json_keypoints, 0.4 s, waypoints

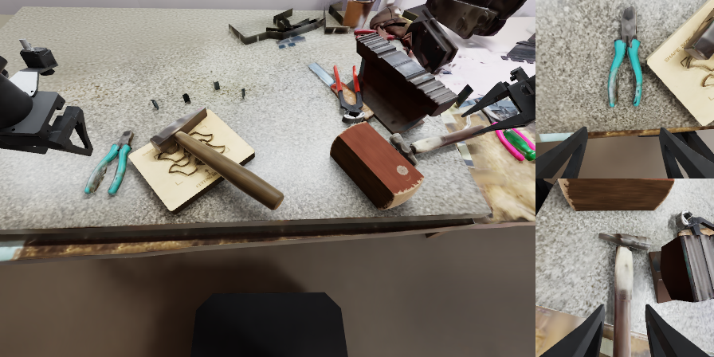R 543 -393 86, 0 62 -79, 92 31 24, 39. L 450 344 122, 11 0 -99, -5 -100 0, 70. Base. Camera 215 29 431, 50 -2 -86, -1 -100 2
{"right": {"points": [543.5, -467.3, 180.1, 516.2, -402.3, 78.5, 570.6, -384.1, 92.8]}, "left": {"points": [437.3, 343.8, 241.7, 448.0, 298.6, 122.2, 452.3, 388.5, 122.5]}, "base": [0.0, 0.0, 0.000]}

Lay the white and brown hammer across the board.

{"right": {"points": [541.2, -456.4, 154.1, 513.1, -392.4, 51.9, 569.4, -374.3, 65.8]}, "left": {"points": [437.3, 343.7, 241.5, 447.9, 297.8, 122.1, 452.3, 389.0, 122.3]}}
